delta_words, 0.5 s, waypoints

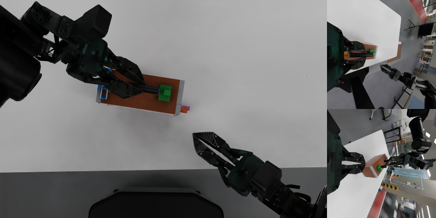R 91 664 49, -68 43 60, 66 0 75, 0. L -43 626 160, 71 66 -26, -15 -22 -96, 18. Camera 843, 2 98 17, 100 -2 0

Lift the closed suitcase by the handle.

R right 0 tipaway 0 L right 4 up 15 away 5 tipnear 5 close 18
